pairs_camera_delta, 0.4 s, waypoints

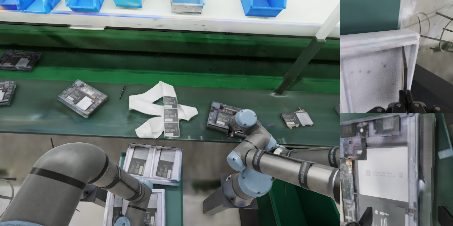R 345 79 1076, 10 19 98, -30 94 -16, 87. L -241 514 932, -63 13 76, -76 -26 -59, 5. Camera 975, 3 -54 -84

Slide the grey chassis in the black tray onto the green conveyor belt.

R: position x=+4 y=+0 z=+18 rotation rx=-0.2 ry=+0.0 rz=+0.0 grip=+1 | L: position x=+7 y=+5 z=+9 rotation rx=-0.2 ry=-0.1 rz=+0.6 grip=+14
